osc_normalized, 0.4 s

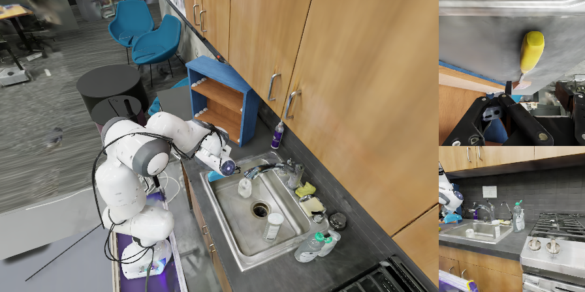R 353 -378 211, 80 1 -59, -2 100 -1, 60. Camera -446 -138 1160, 64 -25 -73, -36 -93 0

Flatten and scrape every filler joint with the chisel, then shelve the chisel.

[0.064, 0.010, -0.165, 0.007, -0.013, 0.010, -0.41]
